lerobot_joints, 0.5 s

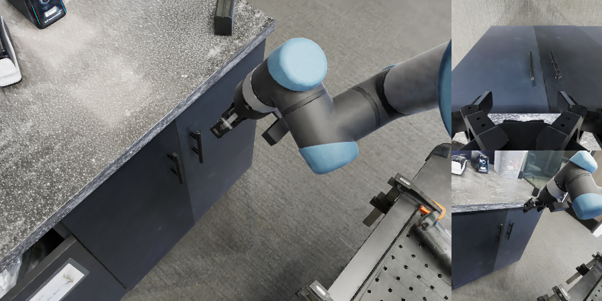R joints -197 -56 120 -178 -83 164, 622 -19 392, 42 0 -91, 0 100 0, 85. Camera 309 348 1154, 31 -35 -88, -74 -67 0
{"j1.pos": -197.1, "j2.pos": -55.8, "j3.pos": 120.0, "j4.pos": -177.7, "j5.pos": -82.8, "j6.pos": 164.3, "grip.pos": 100}

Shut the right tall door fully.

{"j1.pos": -197.1, "j2.pos": -56.1, "j3.pos": 120.0, "j4.pos": -177.5, "j5.pos": -82.9, "j6.pos": 164.4, "grip.pos": 100}
